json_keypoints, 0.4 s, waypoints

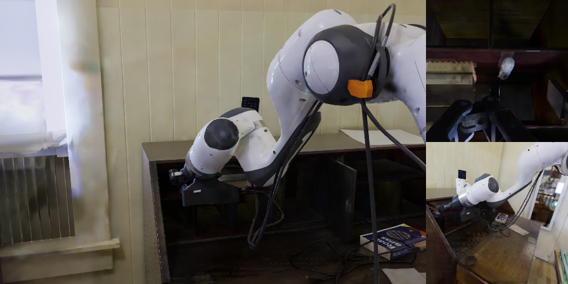R 808 166 58, 83 -1 -55, 2 100 0, 53. Camera -225 436 394, 93 -31 -20, -31 -95 0
{"arm": {"points": [708.0, 167.4, 124.6, 807.2, 129.2, 58.1, 808.7, 202.1, 58.5]}}

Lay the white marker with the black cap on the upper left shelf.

{"arm": {"points": [695.6, 163.2, 129.2, 794.3, 122.3, 63.5, 797.4, 195.3, 63.3]}}
